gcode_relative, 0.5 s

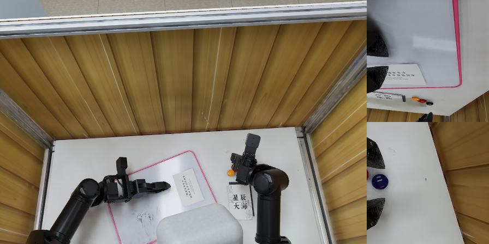R 475 -242 49, 49 -16 -86, -33 -94 -1, 46. L 372 87 28, 15 -82 -56, 10 -55 83, 13. Camera 54 19 1320, 43 -1 -90, -6 -100 -1

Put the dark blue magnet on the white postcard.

T1 G91 G1 X1.2 Y1.5 Z0.7 A0.1 B-0.4 C0.2 S46.2
T2 G91 G1 X-4.6 Y24.0 Z5.9 A0.0 B0.1 C-0.1 S14.3
